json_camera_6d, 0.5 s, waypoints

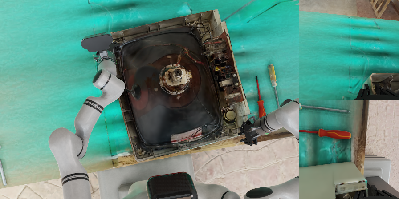R 341 136 1353, -21 31 92, 26 93 -26, 19. L -153 -206 1362, -9 -49 87, 98 -20 -2, 18. Camera 1449, 8 -8 -99
{"right": {"position": [0.341, 0.136, 1.353], "rotation": [0.943, -0.181, 0.281, 0.256, 0.932, -0.258], "gripper": 0.019}, "left": {"position": [-0.153, -0.206, 1.362], "rotation": [-0.180, -0.850, -0.494, 0.980, -0.199, -0.015], "gripper": 0.018}}

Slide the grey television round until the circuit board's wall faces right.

{"right": {"position": [0.339, 0.126, 1.340], "rotation": [0.941, -0.184, 0.284, 0.256, 0.935, -0.244], "gripper": 0.034}, "left": {"position": [-0.165, -0.206, 1.348], "rotation": [-0.172, -0.852, -0.495, 0.981, -0.192, -0.009], "gripper": 0.023}}
